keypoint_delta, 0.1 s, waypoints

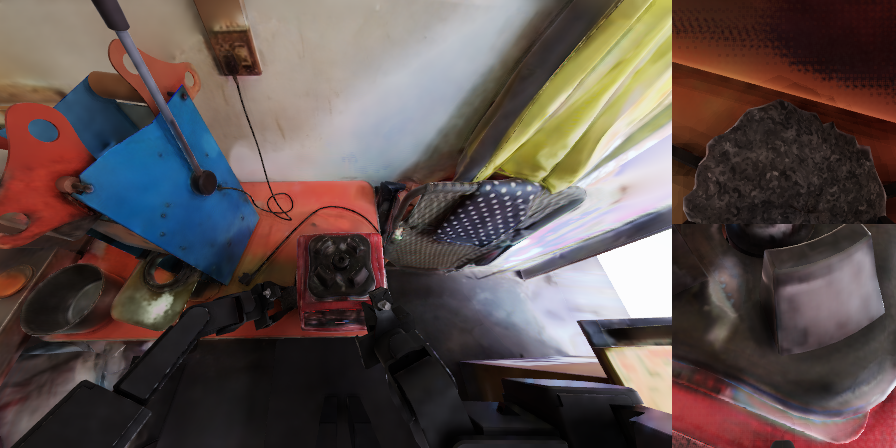R 60 455 69, -32 66 69, 92 3 39, 0. L -140 632 118, 67 66 33, 39 6 -92, 57. Base. Camera 1382, 0 86 50, 100 0 0

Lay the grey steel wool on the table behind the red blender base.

R505508501506505498506503498 L500501500498500506500500497 B500500499
